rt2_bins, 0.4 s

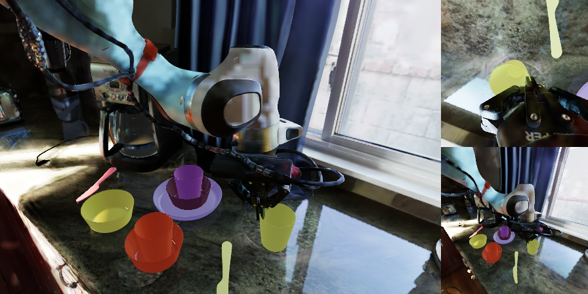R 600 -185 77, 4 -12 -99, -33 93 -13, 3. Camera 193 -407 481, 68 57 -47, 64 -76 1

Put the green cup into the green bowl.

0 118 145 158 128 128 128 254
